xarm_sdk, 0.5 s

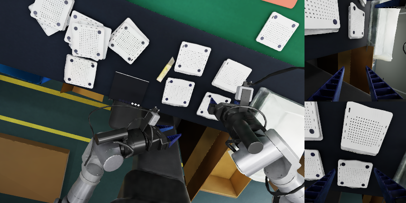R 284 -157 66, 3 3 -100, 17 -99 -2, 87. L 110 -36 78, 20 -83 -52, 8 -52 85, 48. Camera 543 210 751, -45 -16 -88, 33 -95 1
right.set_servo_cartesian([284.0, -156.8, 65.9, -178.6, -2.0, 9.7])
right.set_gripper_position(719)
left.set_servo_cartesian([110.4, -35.9, 78.5, 121.5, -2.4, 12.3])
left.set_gripper_position(398)

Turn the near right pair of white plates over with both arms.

right.set_servo_cartesian([287.6, -158.1, 32.7, -180.0, 0.0, 1.7])
right.set_gripper_position(720)
left.set_servo_cartesian([98.5, -89.5, 12.8, 120.5, -0.1, 12.2])
left.set_gripper_position(396)
